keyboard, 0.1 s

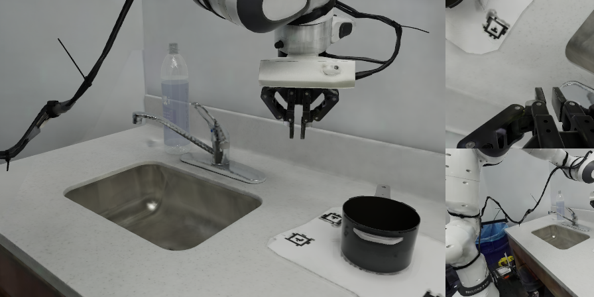R 135 215 707, 7 94 33, -98 0 19, 15. Camera 530, 0 33 94, 100 0 0

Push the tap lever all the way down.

> a10 r4 w10 i1 x7
